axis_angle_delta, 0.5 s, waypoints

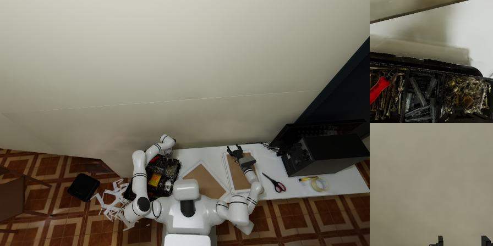R 433 -313 299, 93 28 -26, 28 -96 -4, 62. L 356 138 144, -14 2 -99, -15 -99 0, 3. Camera -128 -8 1490, 54 2 -84, 0 -100 -3

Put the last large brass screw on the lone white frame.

left position: 0.1 0.0 2.0; rotation: 0.29 0.93 -0.24 0.4; gripper: 0.0
